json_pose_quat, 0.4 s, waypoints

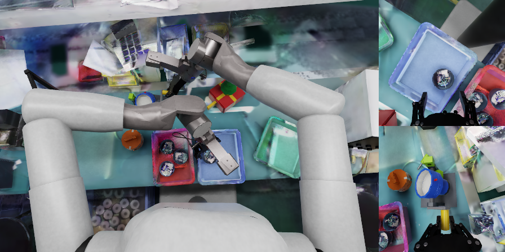R 479 113 118, -8 52 -85, 97 -14 -18, 18. L 254 -38 99, -19 -16 -97, -60 80 -2, 69. Camera 138 3 855, 27 4 -96, 1 -100 -4
{"right": {"position": [0.479, 0.113, 0.118], "rotation": [0.234, -0.743, -0.611, -0.140], "gripper": 0.018}, "left": {"position": [0.254, -0.038, 0.099], "rotation": [0.119, 0.316, -0.940, 0.048], "gripper": 0.069}}

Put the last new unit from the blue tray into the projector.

{"right": {"gripper": 0.000}, "left": {"position": [0.241, -0.050, 0.075], "rotation": [0.125, 0.300, -0.945, 0.042], "gripper": 0.070}}
